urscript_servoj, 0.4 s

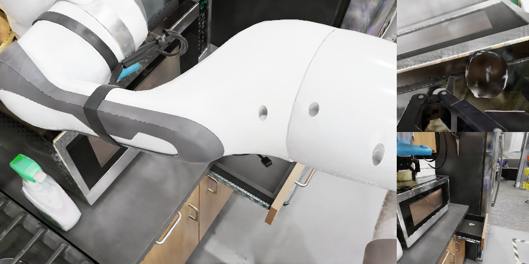R joints 32 27 -6 -76 -4 117 21, 685 325 349, 25 1 -97, -11 99 -2, 84. Camera 198 350 904, 46 -26 -85, -50 -87 0
servoj([0.5570, 0.4658, -0.1099, -1.3254, -0.0656, 2.0395, 0.3593])
rq_move(14)

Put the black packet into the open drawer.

servoj([0.5453, 0.5105, -0.1046, -1.3408, -0.0551, 2.1236, 0.3491])
rq_move(13)
